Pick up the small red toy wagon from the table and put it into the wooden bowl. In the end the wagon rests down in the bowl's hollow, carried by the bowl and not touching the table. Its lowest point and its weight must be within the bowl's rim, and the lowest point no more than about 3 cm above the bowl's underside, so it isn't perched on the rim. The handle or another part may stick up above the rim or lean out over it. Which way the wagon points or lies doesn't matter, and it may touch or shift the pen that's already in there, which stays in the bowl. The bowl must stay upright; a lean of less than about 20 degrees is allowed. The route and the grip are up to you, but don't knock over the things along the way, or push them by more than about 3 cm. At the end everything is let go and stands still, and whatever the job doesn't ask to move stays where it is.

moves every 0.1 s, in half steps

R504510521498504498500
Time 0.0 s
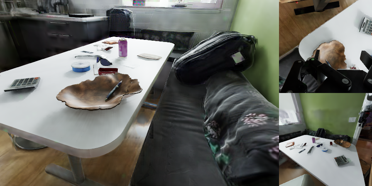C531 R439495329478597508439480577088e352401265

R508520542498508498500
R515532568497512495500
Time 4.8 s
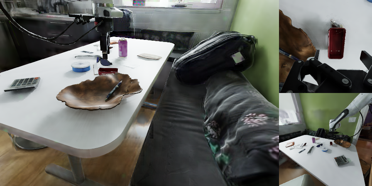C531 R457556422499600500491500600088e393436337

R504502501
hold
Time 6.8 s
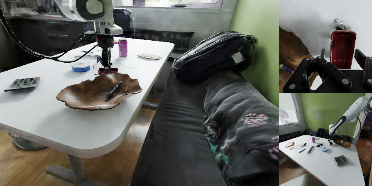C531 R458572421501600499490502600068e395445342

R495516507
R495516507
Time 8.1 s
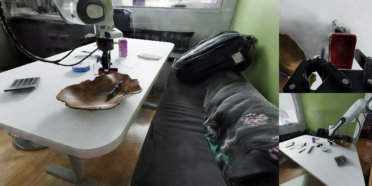C531 R457576422500600499490501600068e396447342

hold
hold
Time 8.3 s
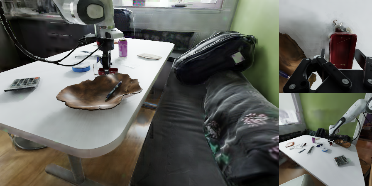C531 R458575422500600500490500599068e396447342

hold
hold
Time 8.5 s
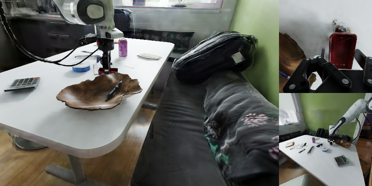C531 R458575422500600500490500599068e396447342

hold
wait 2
R500498500500500498460
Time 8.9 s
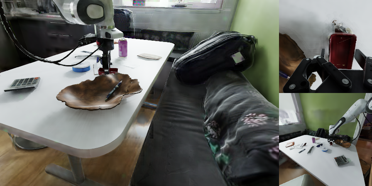C531 R457575422500600500490500599067e396447342

R500498500500500498460
R500498498500500500460
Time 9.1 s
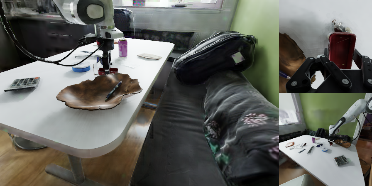C531 R458575423500600500490500599053e396447342

R498498498500500500460
R498498498500500500460
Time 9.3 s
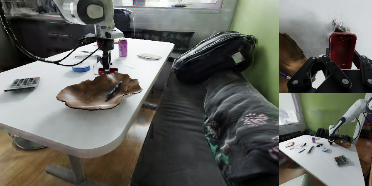C531 R458575423500600500490500599050e396447342

R498498498500500500460
R498482498500500500460
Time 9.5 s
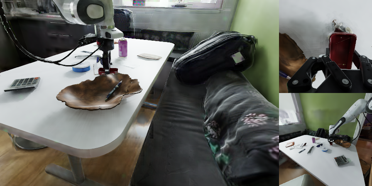C531 R458575423500600500490500599050e396447342

R498464498
R499434496
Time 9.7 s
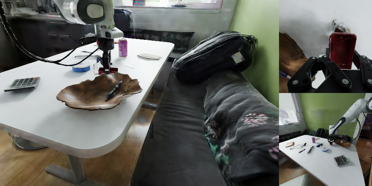C531 R458574423500600501490499599050e396446342

R497408493
R494382468498508502490
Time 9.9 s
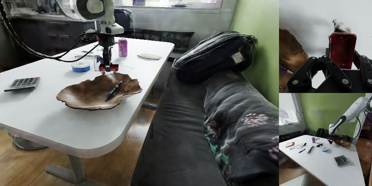C531 R459569425501600502490498599050e396444341

R491368441496516501490
R485390409493528503490
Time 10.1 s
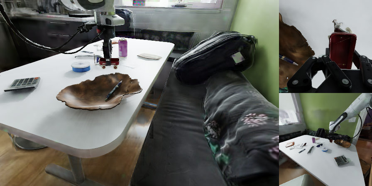C531 R460560423501600503493498600050e394439338

R479418388493534503490
R472448382493536503460
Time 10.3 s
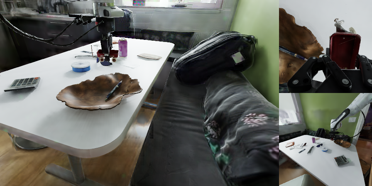C531 R460554416501600502500498600049e392432335

R469472378495538503460
R470484380498540502460
